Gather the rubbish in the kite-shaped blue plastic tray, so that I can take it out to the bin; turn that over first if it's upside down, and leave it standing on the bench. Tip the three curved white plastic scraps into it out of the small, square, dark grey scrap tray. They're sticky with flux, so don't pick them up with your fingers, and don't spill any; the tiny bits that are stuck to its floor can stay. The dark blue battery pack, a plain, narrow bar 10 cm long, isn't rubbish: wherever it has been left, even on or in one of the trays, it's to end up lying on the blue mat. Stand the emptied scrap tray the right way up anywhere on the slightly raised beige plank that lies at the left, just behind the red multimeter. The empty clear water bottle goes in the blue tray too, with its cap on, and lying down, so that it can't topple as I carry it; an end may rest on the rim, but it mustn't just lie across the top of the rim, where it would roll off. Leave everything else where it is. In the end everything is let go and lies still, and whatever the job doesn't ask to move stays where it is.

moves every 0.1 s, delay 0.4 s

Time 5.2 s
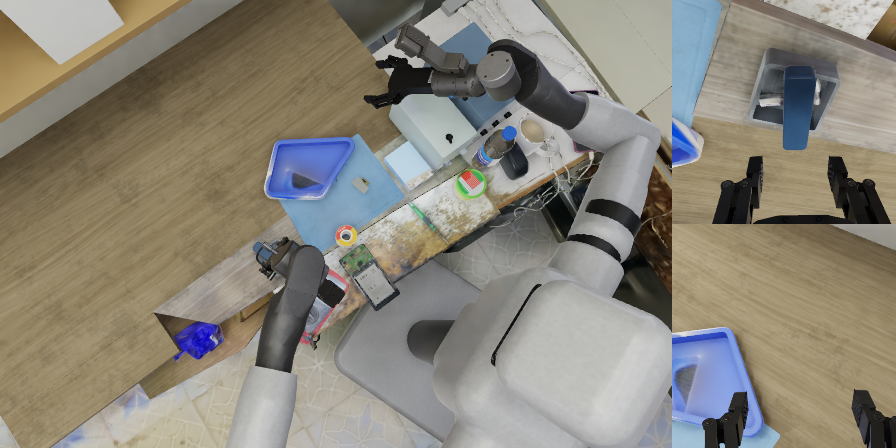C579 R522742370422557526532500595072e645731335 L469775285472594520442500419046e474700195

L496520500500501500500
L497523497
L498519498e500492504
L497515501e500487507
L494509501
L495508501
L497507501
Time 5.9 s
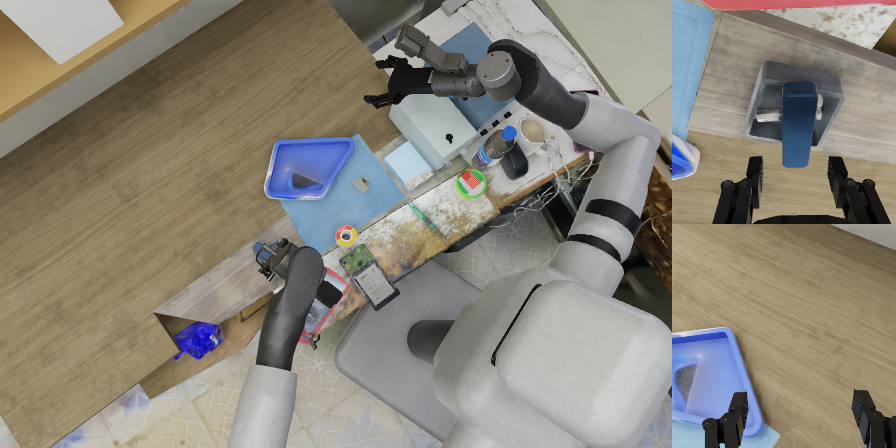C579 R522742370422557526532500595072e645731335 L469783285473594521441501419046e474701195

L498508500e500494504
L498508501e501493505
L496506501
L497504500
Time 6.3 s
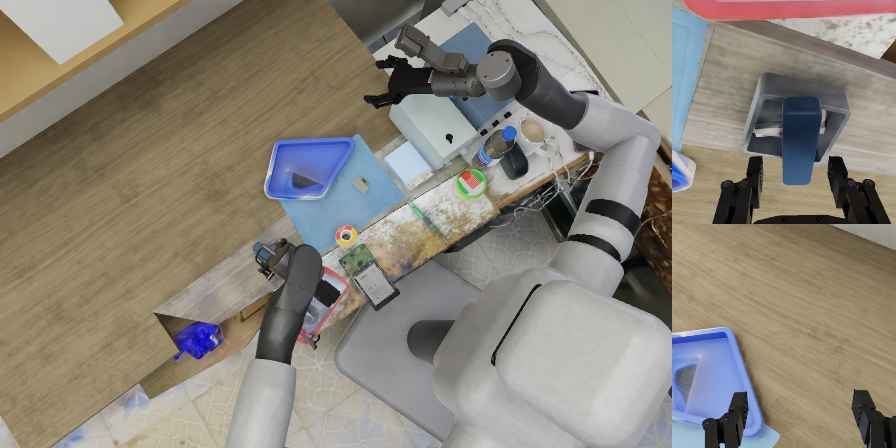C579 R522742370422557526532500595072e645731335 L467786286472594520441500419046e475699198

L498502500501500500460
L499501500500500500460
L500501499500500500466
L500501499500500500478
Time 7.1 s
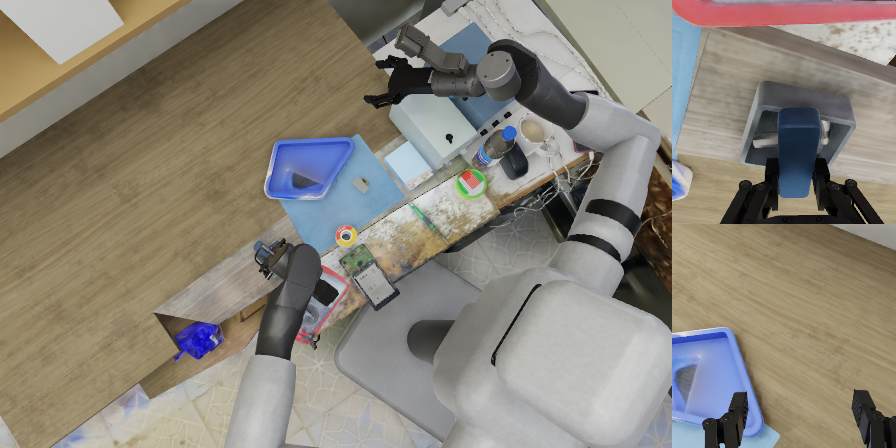C579 R522742370422557526532500595072e645731335 L466789287472594521441500419024e475698199

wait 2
L500487499
L500474499
L510472513501507500490
L521480523501513501490
L517490517501509500490e503486513
L517496518501510500490e503489515
L520501521500513501490
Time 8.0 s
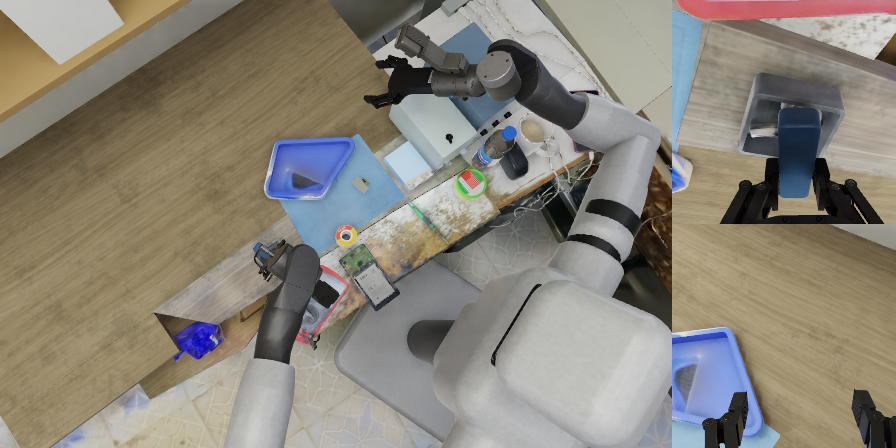C579 R522742370422557526532500595072e645731335 L468783287473594521438500421024e475695199

L519502519500511501490
L519505517500511501490
L522508520501514500490
L521508518500511499490
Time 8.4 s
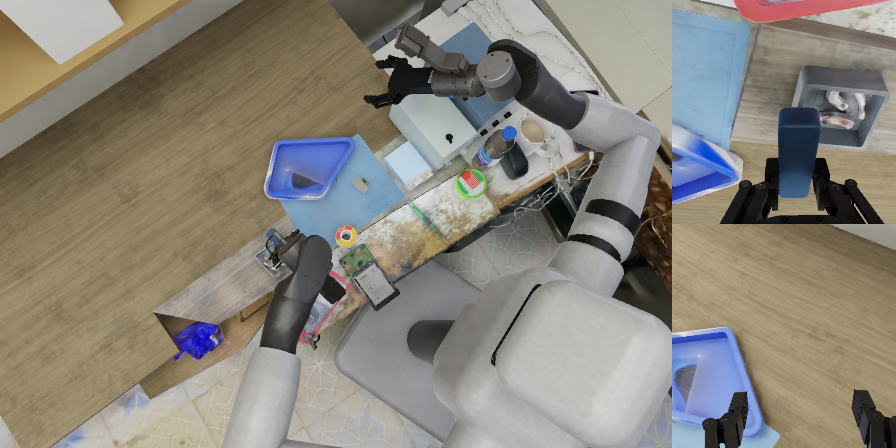C579 R522742370422557526532500595072e645731335 L477782294478594526426501433024e476693204

L519511516500510500490
L520513518501512501490
L521514516500511500490
L512508510500506500490
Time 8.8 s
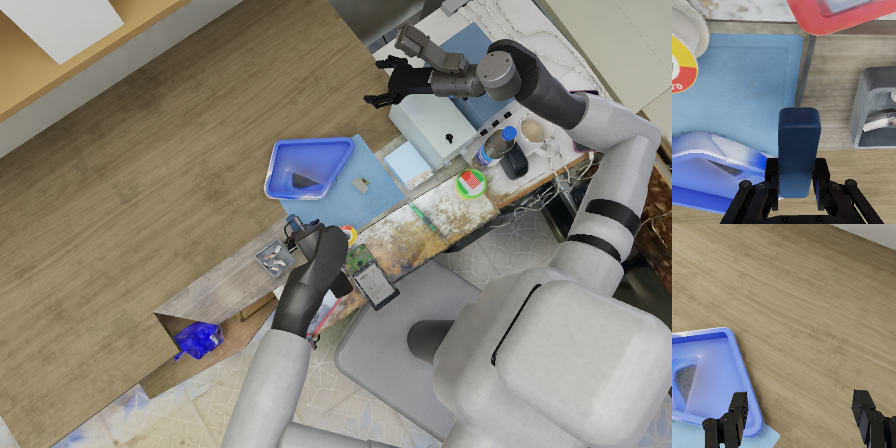C579 R522742370422557526532500595072e645731335 L484785300482594529417501445024e477694210

L505509505
L501512503
L501513502
L500510503500501500490
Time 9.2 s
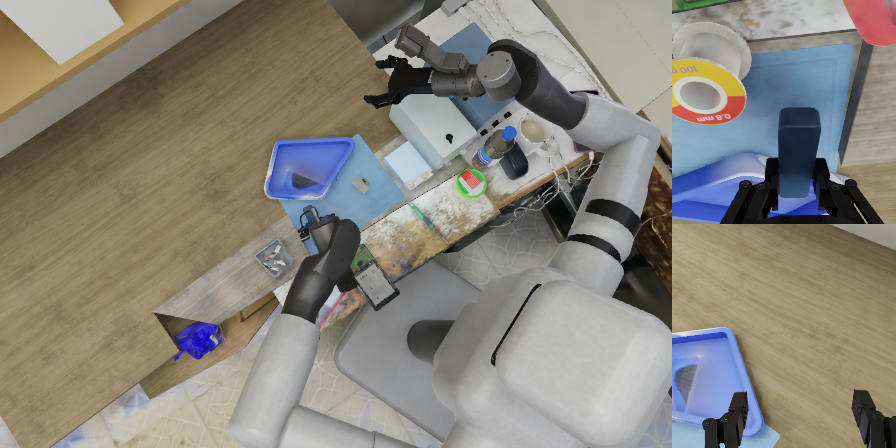C579 R522742370422557526532500595072e645731335 L492790306486594531409500458024e479697215

L500508503
L500506502
L500506502
L500506503
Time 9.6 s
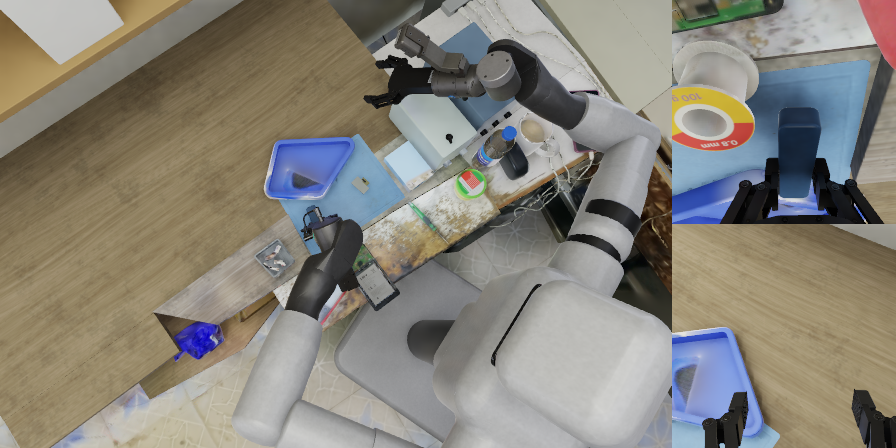C579 R522742370422557526532500595072e645731335 L493795307486594532409500459024e480699217

L500506503
L500503502
L499500502
L499499502
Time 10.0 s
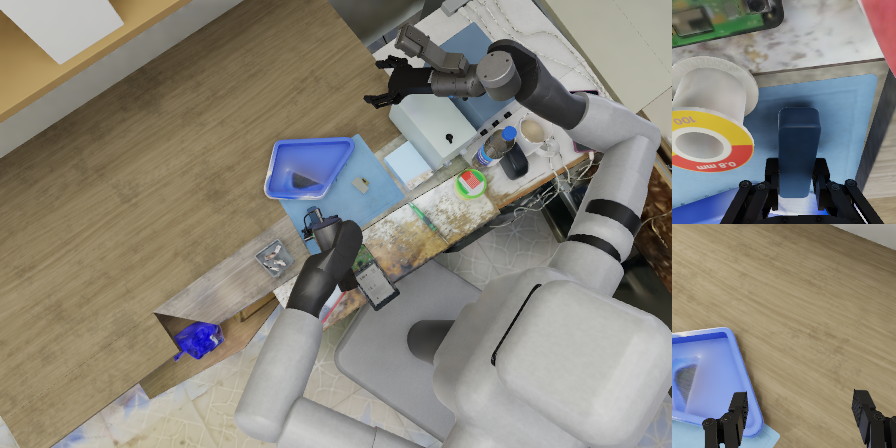C579 R522742370422557526532500595072e645731335 L493798307486594531409500459024e480701218

L499499502
L499499502
L499499502
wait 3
L500499501500501500520
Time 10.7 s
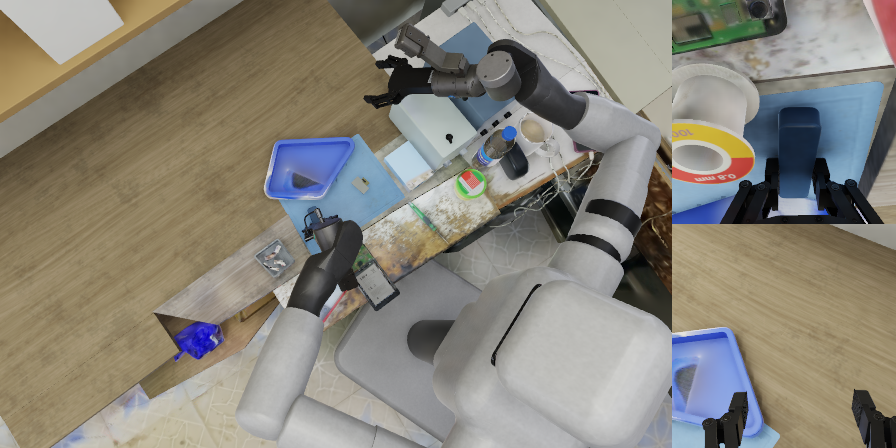C579 R522742370422557526532500595072e645731335 L493799307486594532409500459023e481702218

L500499500500501500520
L500499500500500500517
hold
hold
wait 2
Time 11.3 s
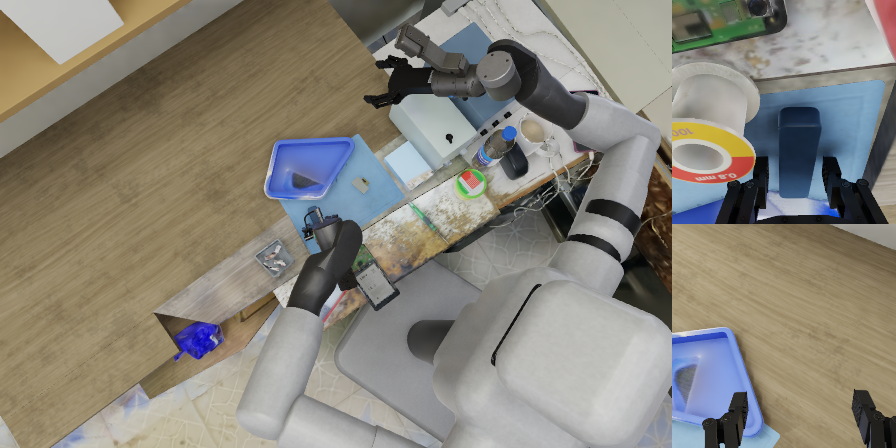C579 R522742370422557526532500595072e645731335 L493799307486594532408500460042e481702218

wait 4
L501488497
L502475495
L495466486502497502500
L489464478504494503500
L483474473506492503475
L482484474506492503475
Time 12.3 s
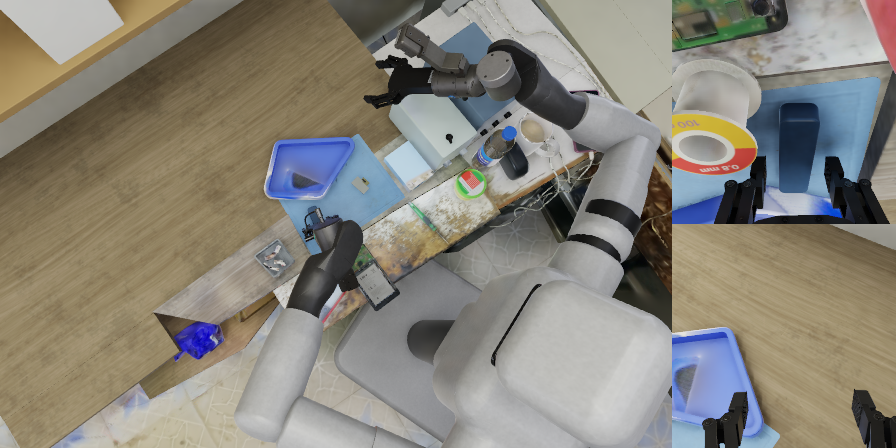C579 R522742370422557526532500595072e645731335 L494795306487594531409501459042e479699215

L484491475504493503484
L489494483503495502500
L491497486503496502500
L491499487502496502500
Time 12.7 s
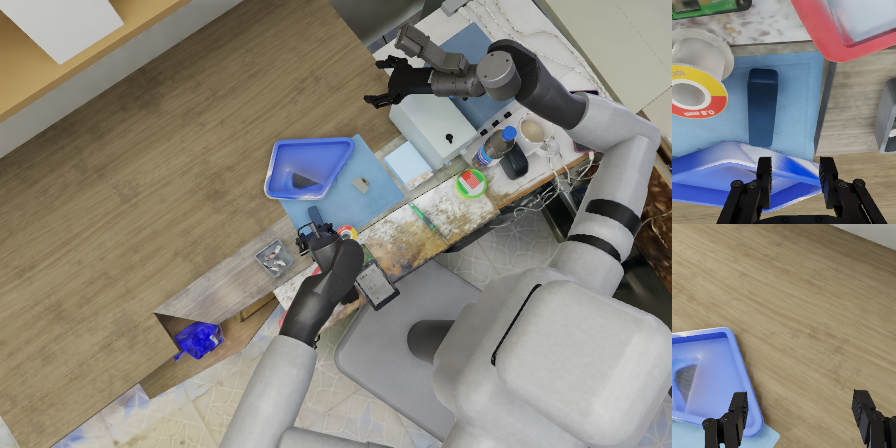C579 R522742370422557526532500595072e645731335 L488784297479591536414500450020e476694205

L492501487502497502500
L492500491502497502500e499505487
L495501491
L497501493501498500500
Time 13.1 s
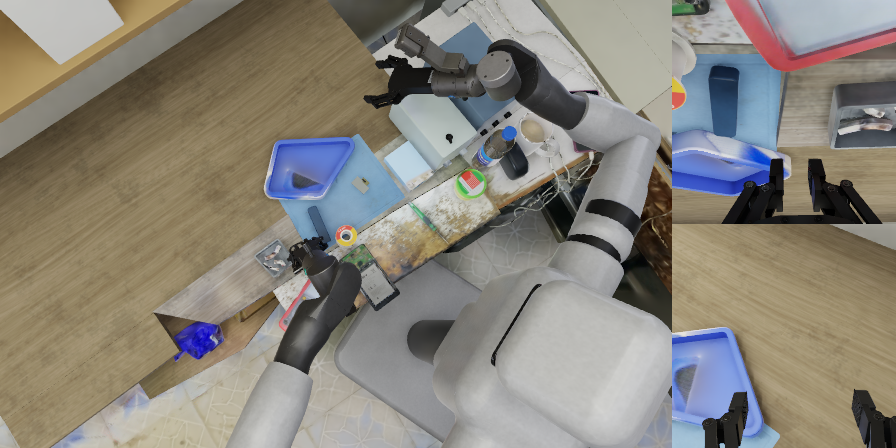C579 R522742370422557526532500595072e645731335 L484782291474589538417500444018e475693197

L496501494
L496502493501498501500
L496502493
L499502495
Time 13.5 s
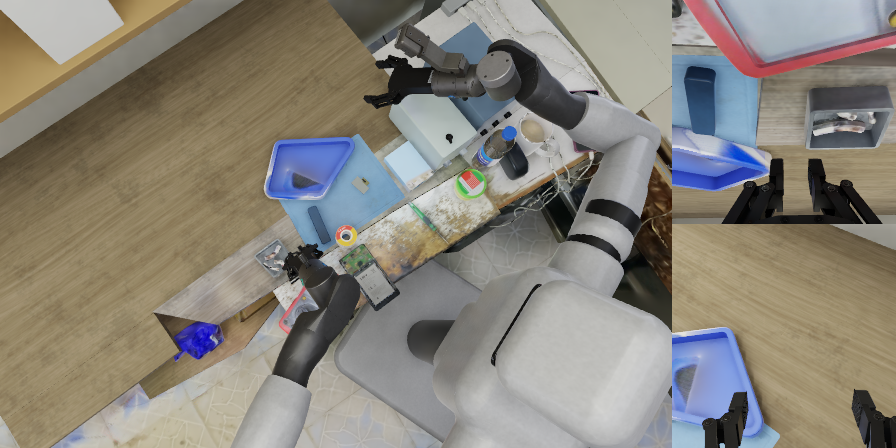C579 R522742370422557526532500595072e645731335 L481781287471587540419500441018e474694192

L500502498
L501502499
hold
hold
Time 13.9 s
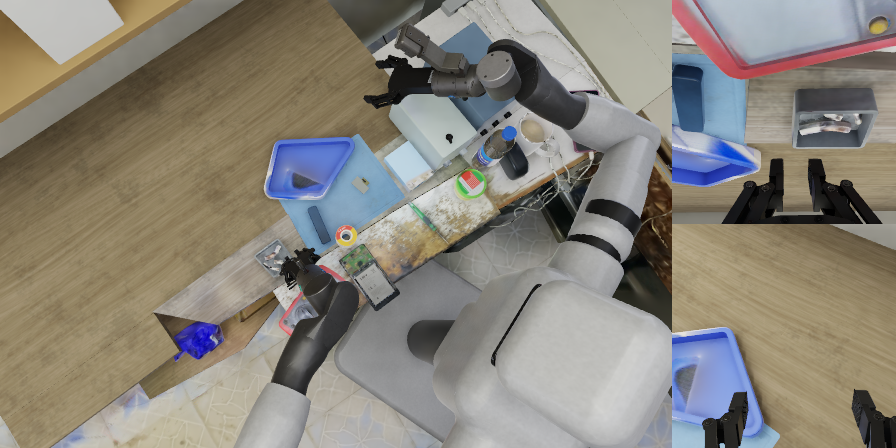C579 R522742370422557526532500595072e645731335 L479781285469586540421500439018e474694189

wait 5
L498510503
L496519506
L495521505
L495516505
L495512505
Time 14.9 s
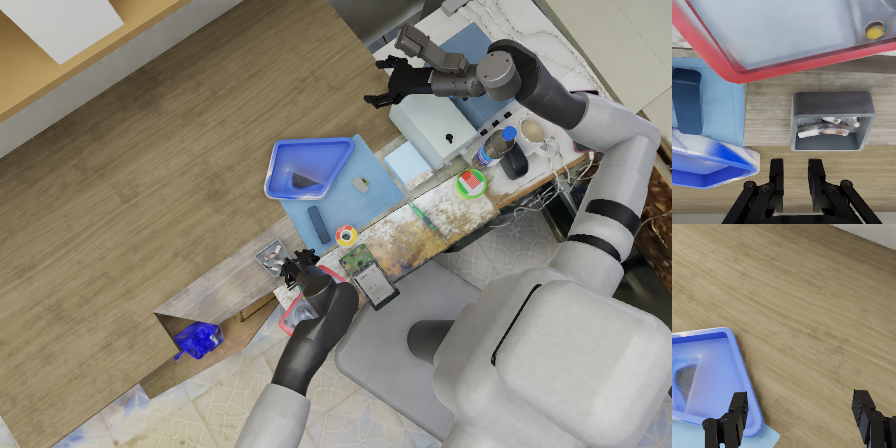C579 R522742370422557526532500595072e645731335 L479782285469586540420500440018e474695189

L495510504
L496509503
L497508503
L497507504
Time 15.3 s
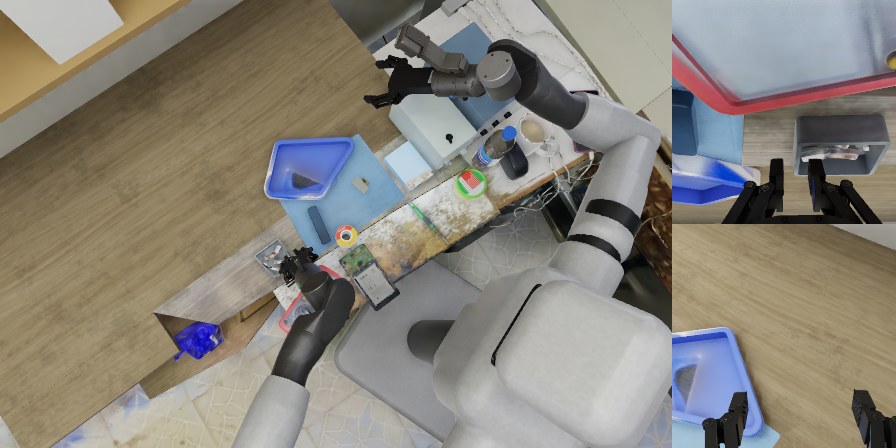C579 R522742370422557526532500595072e645731335 L478789287470587540420500440018e474698192

L496506504
L496506503
L497504502
L498502501
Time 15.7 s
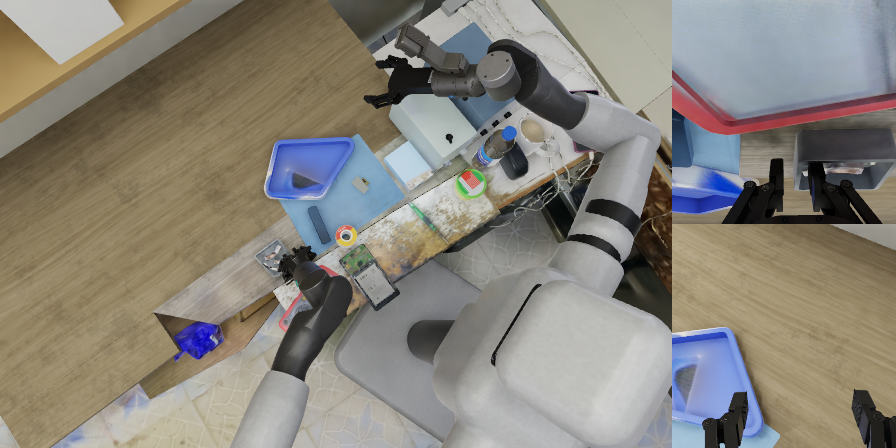C579 R522742370422557526532500595072e645731335 L477793288470587540420500440018e474700194

hold
hold
hold
hold
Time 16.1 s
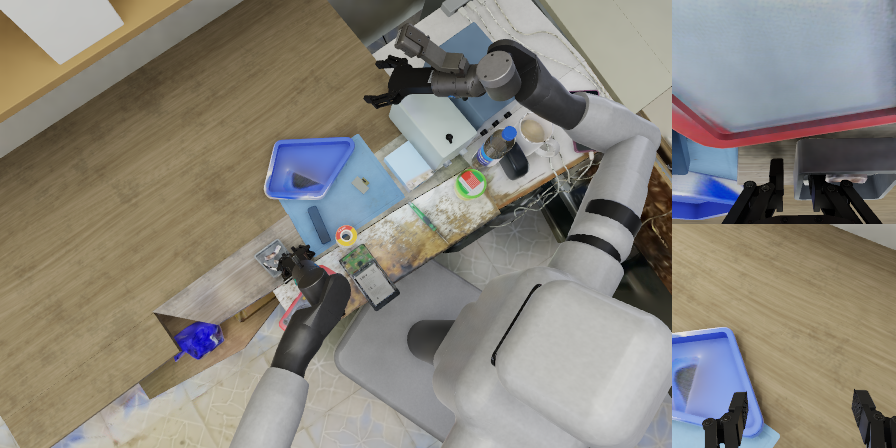C579 R522742370422557526532500595072e645731335 L476795289470587540420500440018e474701195

hold
hold
L500500500501500499483
L500500500501500499483
L499500499500499500492
L501499500
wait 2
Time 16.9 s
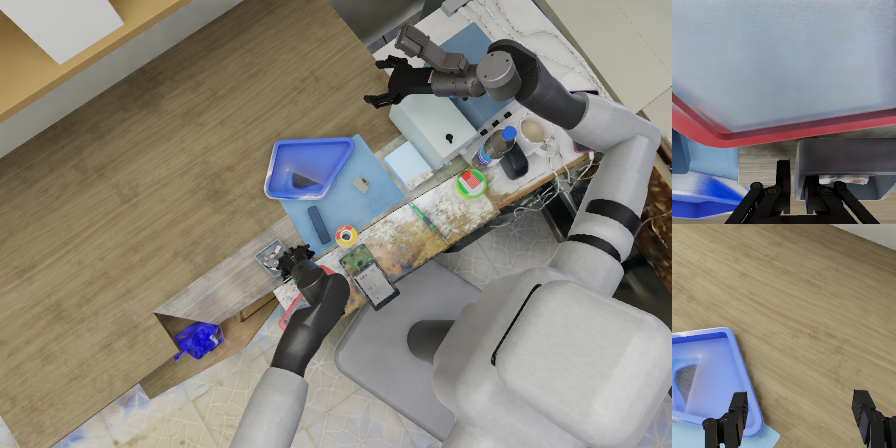C579 R522742370422557526532500595072e645731335 L476795289470586540420501440004e474701195

hold
hold
hold
hold
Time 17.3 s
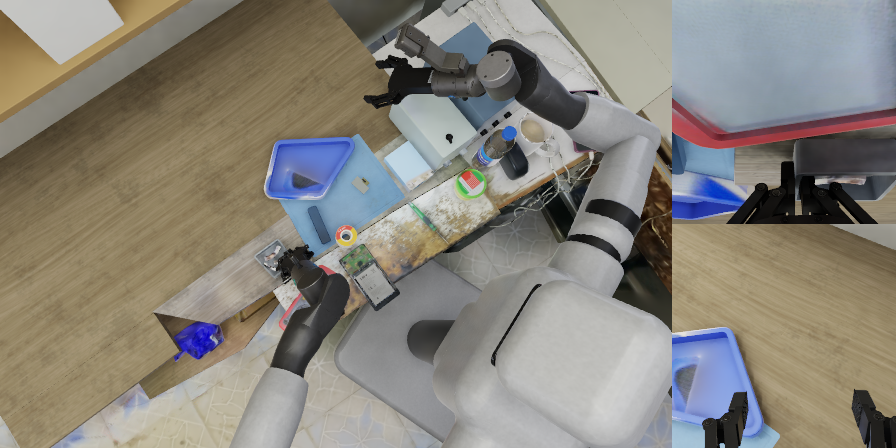C579 R522742370422557526532500595072e645731335 L476795289470587540421500439004e474701195

hold
L499491500
L499482500
L499474508501501500497
L500472515
L502479526502501498497
L503488535503501497497
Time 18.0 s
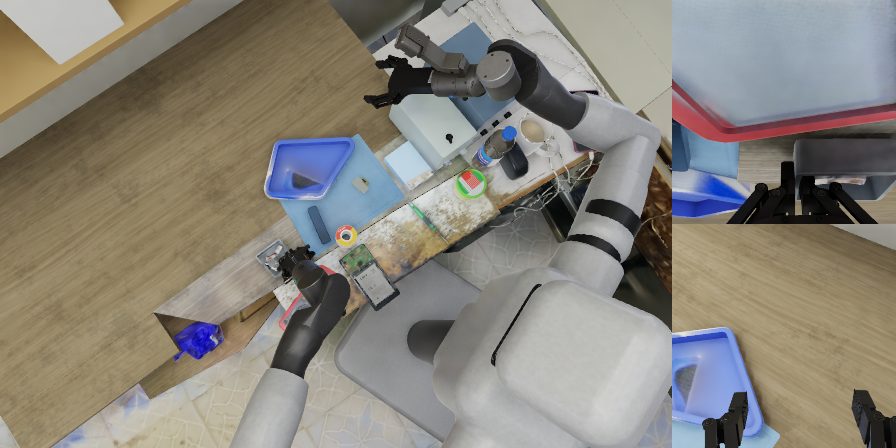C579 R522742370422557526532500595072e645731335 L476792289470587540421501439004e474700195

L502494532503501497497
L505498532503501496497
L506500531503500495497
L506500529503500495497
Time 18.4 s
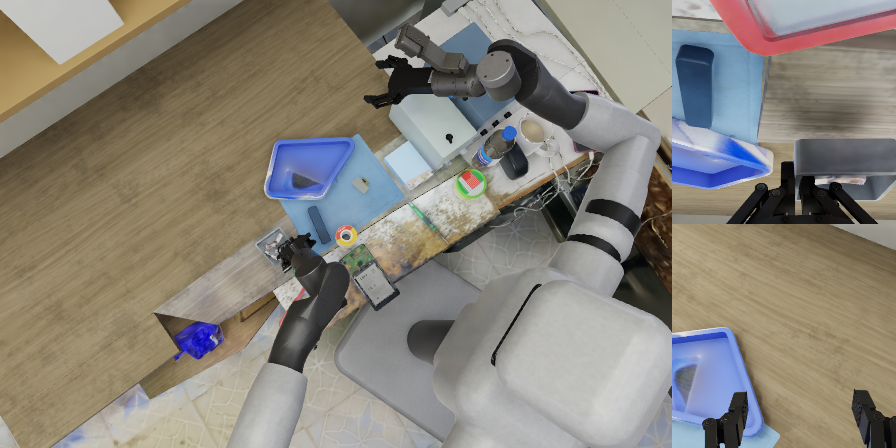C579 R522742370422557526532500595072e645731335 L478784298474587542420505440004e475697198

L503501520502500496497
L503500516501499496497
L504500515501499496497
L504499514502499497497
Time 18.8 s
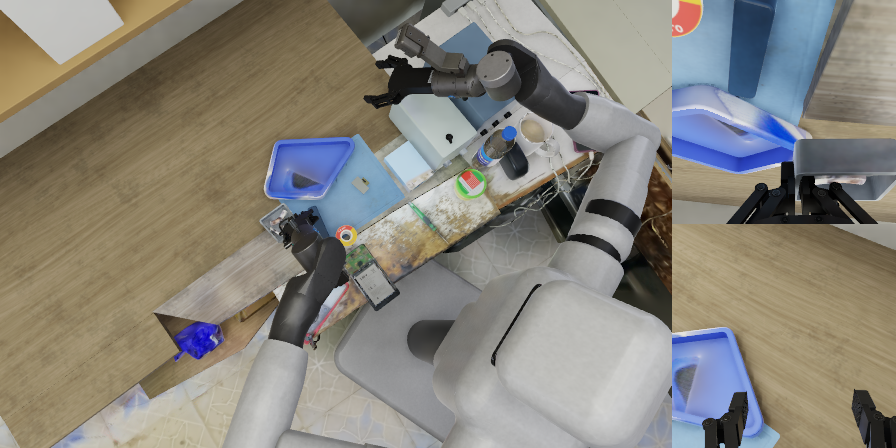C579 R522742370422557526532500595072e645731335 L481783310480586547420513441004e476699206

L502501511502499497497
L502501509
L501500507501500498497
L502500507
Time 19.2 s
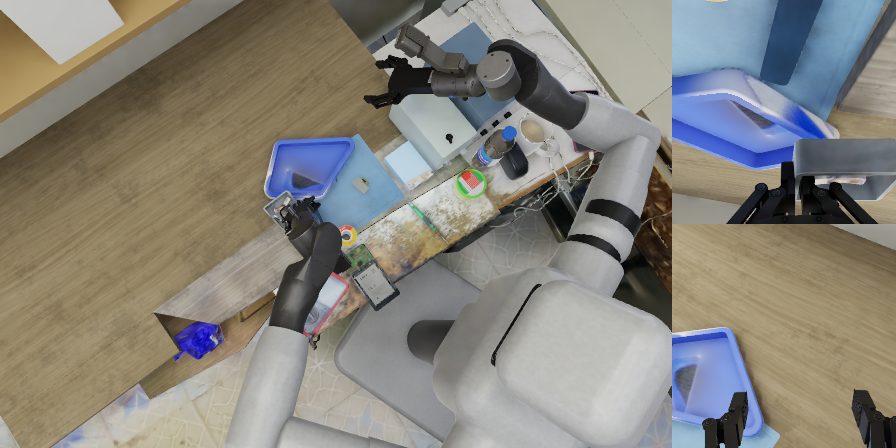C579 R522742370422557526532500595072e645731335 L482783316484586548421518441004e477700210

L501500507501499498497
L502501507
L500501504
L500500502
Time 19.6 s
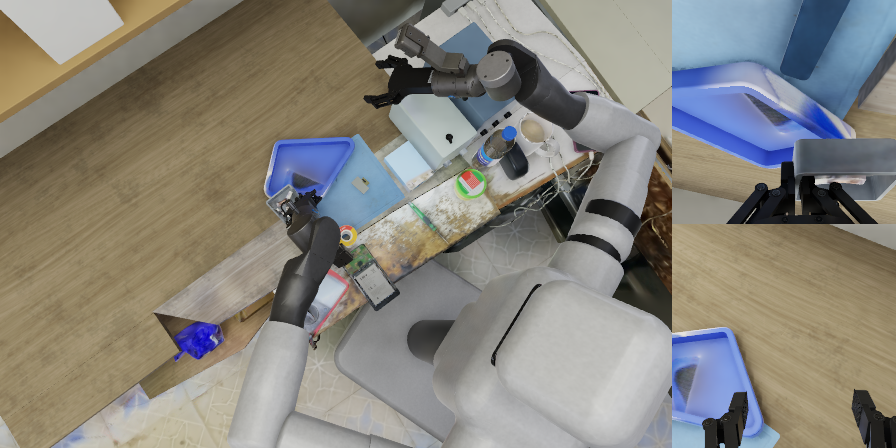C579 R522742370422557526532500595072e645731335 L483783320486586550422521441004e478701212

hold
hold
hold
hold
